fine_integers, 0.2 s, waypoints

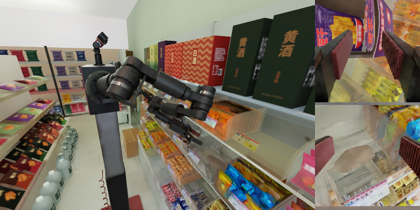R 460 -389 222, 75 -44 -49, -51 -86 0, 79. L 512 303 129, 64 -16 -75, -75 -35 -57, 38. Camera -44 -915 700, 35 87 -34, 93 -38 0
46045,-38890,22166,24158,-6624,14100,7930,51199,30334,12898,-21842,16046,-9518,3815

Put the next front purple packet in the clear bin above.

46045,-38879,22156,24115,-6634,14106,8030,51505,30218,12521,-21764,16046,-9389,3685
